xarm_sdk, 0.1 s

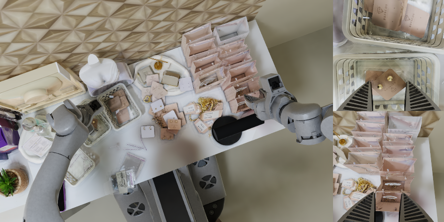R 466 -376 257, 37 0 -93, 0 -100 0, 44. L 594 193 38, 0 0 -100, -95 -32 0, 59. Camera 388 -42 1386, 11 -4 -99, -35 -94 0
right.set_servo_cartesian([466.4, -376.4, 256.8, -179.7, -22.0, -0.2])
right.set_gripper_position(312)
left.set_servo_cartesian([593.7, 192.9, 38.4, -179.9, 0.0, -71.3])
left.set_gripper_position(421)

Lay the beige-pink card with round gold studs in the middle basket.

right.set_servo_cartesian([466.3, -376.3, 256.8, -179.7, -21.9, -0.2])
right.set_gripper_position(317)
left.set_servo_cartesian([593.2, 191.9, 24.3, -179.9, 0.0, -71.7])
left.set_gripper_position(509)
